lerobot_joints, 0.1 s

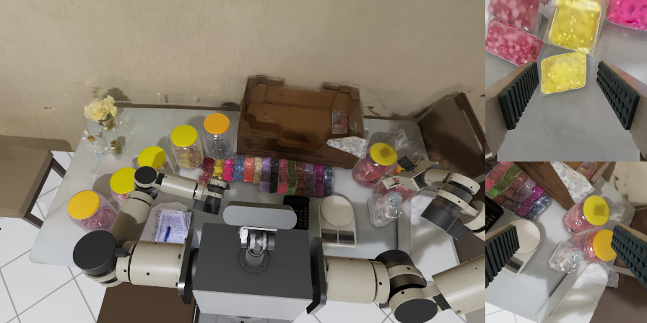R joints 66 42 158 112 104 -81 -157, 335 -437 461, 57 -1 -82, 50 -79 35, 76. L joints 0 95 11 -91 -64 89 -116, 416 167 39, 36 11 -93, 29 -96 0, 51. Camera -172 32 1280, 52 2 -86, 8 -100 2
{"right_j1.pos": 65.7, "right_j2.pos": 42.1, "right_j3.pos": 157.6, "right_j4.pos": 112.4, "right_j5.pos": 104.0, "right_j6.pos": -81.1, "right_j7.pos": -157.3, "right_grip.pos": 100, "left_j1.pos": 0.4, "left_j2.pos": 94.8, "left_j3.pos": 11.1, "left_j4.pos": -91.1, "left_j5.pos": -63.7, "left_j6.pos": 88.8, "left_j7.pos": -116.1, "left_grip.pos": 67}

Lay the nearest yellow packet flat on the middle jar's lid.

{"right_j1.pos": 65.7, "right_j2.pos": 42.1, "right_j3.pos": 157.6, "right_j4.pos": 112.4, "right_j5.pos": 104.0, "right_j6.pos": -81.1, "right_j7.pos": -157.3, "right_grip.pos": 100, "left_j1.pos": 1.6, "left_j2.pos": 94.6, "left_j3.pos": 12.3, "left_j4.pos": -90.7, "left_j5.pos": -62.5, "left_j6.pos": 87.8, "left_j7.pos": -116.4, "left_grip.pos": 66}
